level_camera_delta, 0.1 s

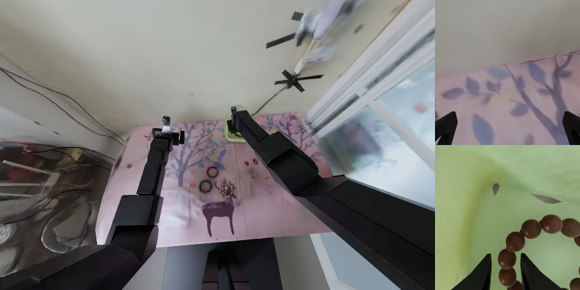R 103 594 439, -3 97 24, 98 -1 18, 26. L -239 527 383, -7 54 84, 99 15 -1, 99. Base. Camera 612, 0 87 50, 100 0 0

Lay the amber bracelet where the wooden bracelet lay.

R500500498498500500501 L500500500 B500500500
